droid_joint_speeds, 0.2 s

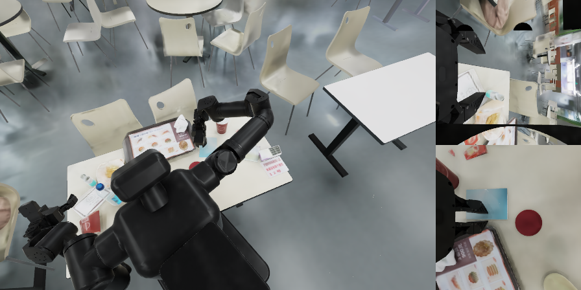R joints 59 -95 -36 -113 14 -18 67, 337 -372 29, 0 0 -100, 65 76 0, 22. L joints 0 10 23 -132 -28 66 -61, 481 358 109, 79 -17 -59, -23 -97 -2, 108. Camera -237 -17 1055, 41 -35 -84, -65 -76 0

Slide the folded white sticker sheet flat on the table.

[-0.17, 0.19, -0.13, -0.11, -0.09, -0.10, 0.34, 0.71, 0.00, 0.00, 0.00, 0.00, 0.00, 0.00, 0.00, 0.00]
